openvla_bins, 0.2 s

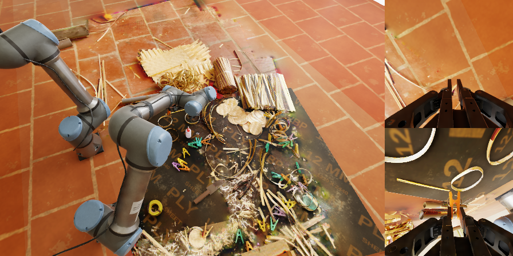R -131 -121 1212, -73 19 66, -49 53 -70, 17. L -1032 -417 1159, 0 52 85, -100 -6 3, 12. Camera 1051, 0 -52 -85

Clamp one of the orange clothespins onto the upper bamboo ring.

128 130 131 128 128 128 1 128 128 128 128 128 128 33
